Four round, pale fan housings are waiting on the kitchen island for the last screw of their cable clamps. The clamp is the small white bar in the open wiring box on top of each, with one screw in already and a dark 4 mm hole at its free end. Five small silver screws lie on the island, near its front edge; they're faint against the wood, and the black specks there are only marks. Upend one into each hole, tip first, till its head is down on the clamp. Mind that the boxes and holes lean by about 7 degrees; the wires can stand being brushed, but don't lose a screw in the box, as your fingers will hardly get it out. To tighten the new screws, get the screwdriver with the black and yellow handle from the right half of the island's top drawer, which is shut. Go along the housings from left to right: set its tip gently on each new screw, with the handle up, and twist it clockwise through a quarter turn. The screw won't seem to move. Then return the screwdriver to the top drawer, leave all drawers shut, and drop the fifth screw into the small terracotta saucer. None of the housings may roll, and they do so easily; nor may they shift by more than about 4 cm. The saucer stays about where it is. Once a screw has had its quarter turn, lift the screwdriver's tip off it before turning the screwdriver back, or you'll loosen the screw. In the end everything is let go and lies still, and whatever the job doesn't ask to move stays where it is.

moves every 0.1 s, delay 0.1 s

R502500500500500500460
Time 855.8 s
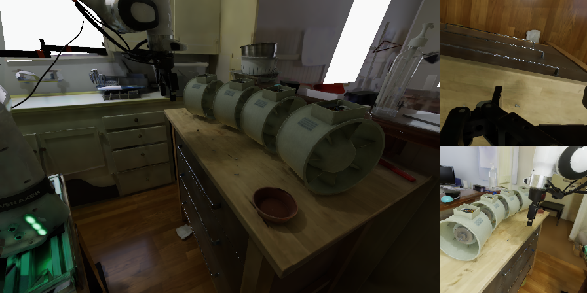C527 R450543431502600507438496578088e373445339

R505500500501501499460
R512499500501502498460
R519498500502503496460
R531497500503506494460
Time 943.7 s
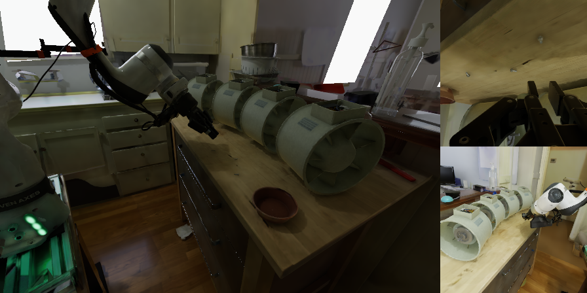C527 R499564396571568480526501597021e389446348

R492553504e535511520
R495542505e529509517
R500524505
R505509505
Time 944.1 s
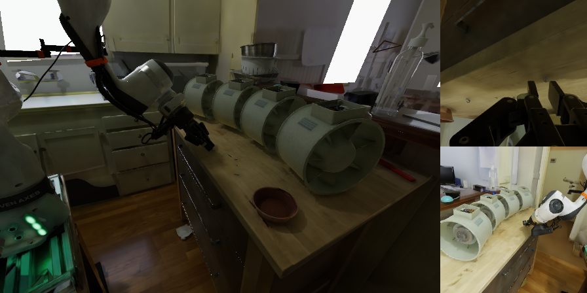C527 R495577396570569481525501597021e395448351

R508501505501502498500
R508501504501503498500e507503505
R508501504501503498500
R508501504501503498500
R507502504501502498500
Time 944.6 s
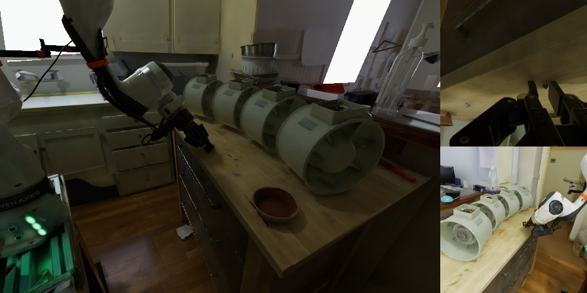C527 R495578396570569481525501597021e396448351

R507502504501502498500
R506502503
R505503502
R503502502
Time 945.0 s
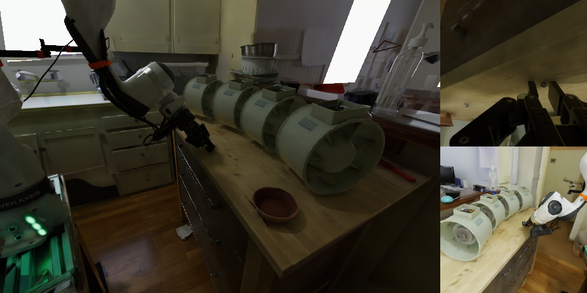C527 R497578397570569481526500596021e397449352

R501501502
hold
hold
hold
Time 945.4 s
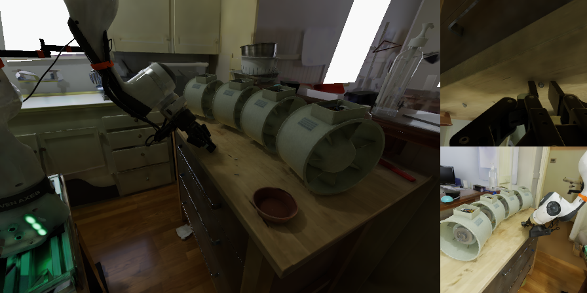C527 R497578397571568480527500596021e398449353

hold
hold
hold
hold
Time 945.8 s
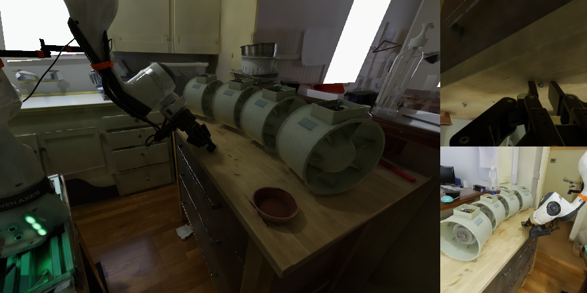C527 R497578397571568480527500596021e398449353

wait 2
R498501500500500501480
R498501500500500501480
R498501499500500501482
R499501498500501501491
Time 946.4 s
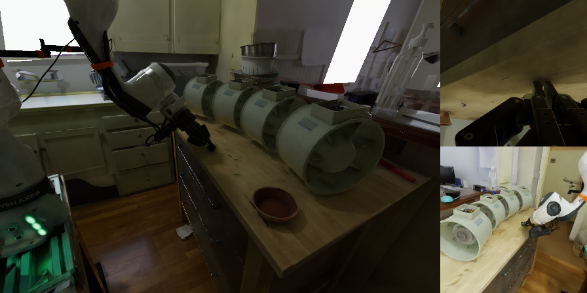C527 R497578398571568480527500596007e398449353

R499501498
R499501498
R499501498
R499501498
R499501498
R499501498
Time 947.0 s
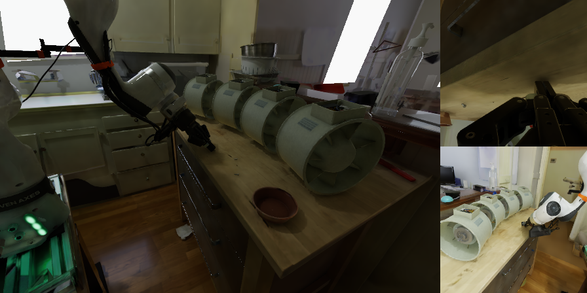C527 R497578398571568480527500596005e398449353

R499501498
hold
hold
hold
